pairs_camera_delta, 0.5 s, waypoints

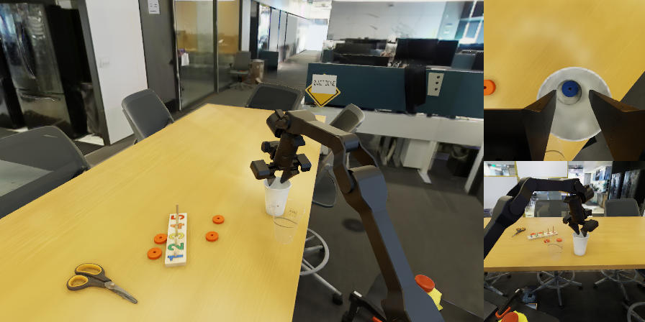R 110 67 927, -15 71 68, 93 -14 35, 41. Camera 559, 3 -91 -42

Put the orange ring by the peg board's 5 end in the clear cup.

position x=-47 y=-49 z=-48 rotation rx=+7.8 ry=-7.6 rz=+1.1 grip=+2
